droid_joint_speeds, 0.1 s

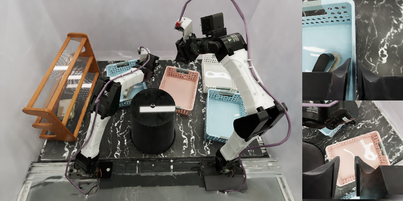R joints 20 94 114 -56 -23 -23, 375 -105 365, 56 62 -55, 79 -61 12, 27. L joints -33 133 108 -18 -39 -24, 543 71 102, 82 24 -52, 22 -97 -9, 7. Camera -199 21 864, 57 0 -82, -2 -100 -1

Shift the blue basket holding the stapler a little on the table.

[0.00, 0.00, 0.00, 0.00, 0.00, 0.00, 0.71, 0.00, 0.01, -0.09, 0.10, 0.03, -0.02, 1.00]
